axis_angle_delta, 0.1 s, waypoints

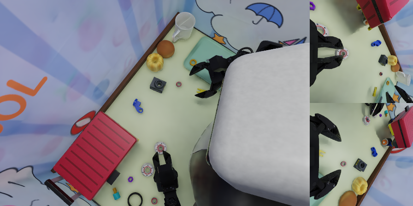R 204 -207 98, 44 48 -76, 73 -68 0, 92. L 147 117 59, 49 -45 -75, -68 -73 0, 19. Camera 200 85 871, 12 -17 -98, -82 -58 0

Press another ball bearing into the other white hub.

right position: 0.0 0.0 0.0; rotation: -0.19 0.50 0.84 0.2
left position: -2.1 3.4 -0.4; rotation: 0.00 -0.09 1.00 4.6; gripper: 3.8
